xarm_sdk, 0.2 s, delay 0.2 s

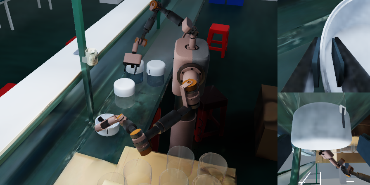R 457 -301 227, 10 75 -66, -99 13 0, 78. L 581 258 110, 63 -38 -68, -56 -83 -4, 12. Camera 108 1615 1360, 12 -82 -56, -99 -14 0
right.set_servo_cartesian([457.3, -300.6, 227.3, 179.7, 48.9, -97.7])
right.set_gripper_position(850)
left.set_servo_cartesian([581.2, 258.1, 109.6, -176.4, -47.1, -36.5])
left.set_gripper_position(130)

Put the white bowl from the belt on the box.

right.set_servo_cartesian([457.4, -300.5, 227.4, 179.8, 48.9, -97.6])
left.set_servo_cartesian([478.1, 230.2, 111.7, -181.8, -47.1, -49.1])
left.set_gripper_position(0)
